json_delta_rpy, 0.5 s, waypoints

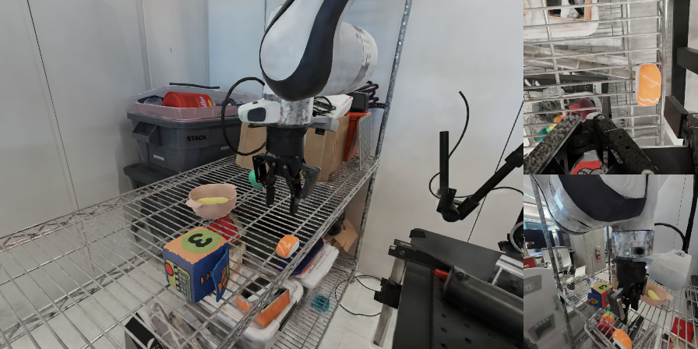R 581 -83 96, -1 0 -100, -100 6 1, 54. Camera 354 333 345, 52 -77 -37, -82 -57 4

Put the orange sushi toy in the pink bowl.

{"arm": {"position": {"x": -29.1, "y": 10.3, "z": 6.6}, "rotation": {"roll": 0.1, "pitch": -0.5, "yaw": 5.6}}}
